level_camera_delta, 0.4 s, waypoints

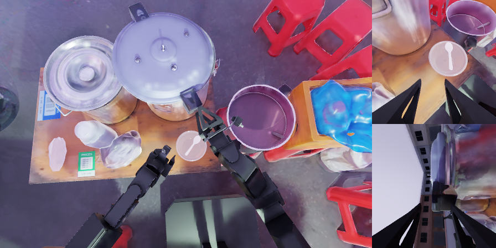R 40 687 202, -53 -4 85, -8 100 -1, 58. L -81 930 90, 40 72 56, 82 0 -57, 48. Camera 1068, -1 97 23, 100 1 0

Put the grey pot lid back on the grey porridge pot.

R498500498499500499500 L502496494501501499499
